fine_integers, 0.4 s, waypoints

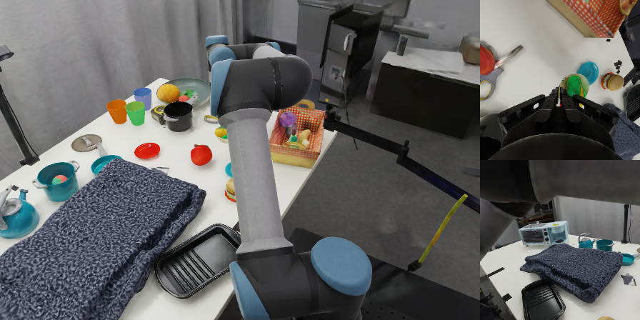R 576 -494 113, -18 20 -96, -67 69 27, 4. Camera -49 472 892, 38 -67 -64, -87 -50 0
57555,-49432,11321,11320,-28003,-3885,416

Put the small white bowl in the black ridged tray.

57702,-49503,13542,11352,-28028,-3781,0
